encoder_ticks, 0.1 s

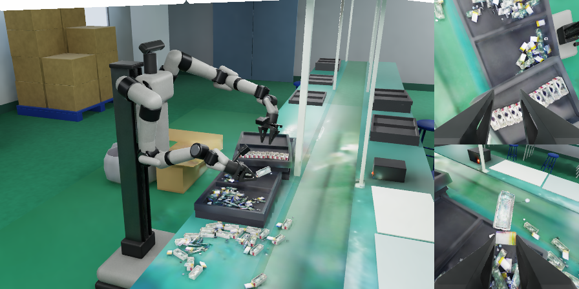R joints 20 -1 5 -131 -32 37 -54, 530 -157 170, 78 43 -46, 52 -85 9, 31. L joints -56 38 -50 -84 -4 12 -82, 515 116 234, -12 -29 -95, -96 29 3, 39. Camera 920 -1652 875, -32 88 -34, 94 35 0
2272,2040,2107,554,1688,2467,1432,31,1410,2475,1481,1094,2003,2181,1111,39

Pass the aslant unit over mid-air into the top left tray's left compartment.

2238,2109,2068,627,1735,2318,1380,21,1417,2399,1528,1190,1973,2119,1084,39
